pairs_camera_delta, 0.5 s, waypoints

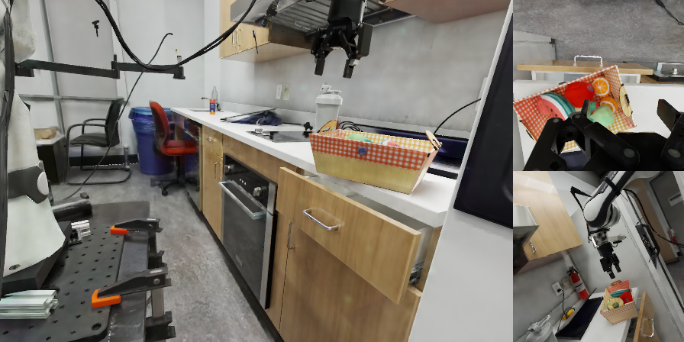R 177 -221 591, -12 93 36, -49 -37 79, 88. Camera 378, 6 -96 -28

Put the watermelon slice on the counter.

position x=+111 y=+2 z=+21 rotation rx=+7.0 ry=-5.9 rz=-0.9
